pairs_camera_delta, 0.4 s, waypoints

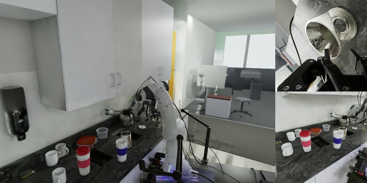R 153 309 1843, 58 54 61, -76 63 17, 40. Camera 817, 0 -98 -22

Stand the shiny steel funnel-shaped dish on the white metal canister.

position x=+27 y=+33 z=+33 rotation rx=-5.5 ry=-1.5 rz=+0.2 grip=+1
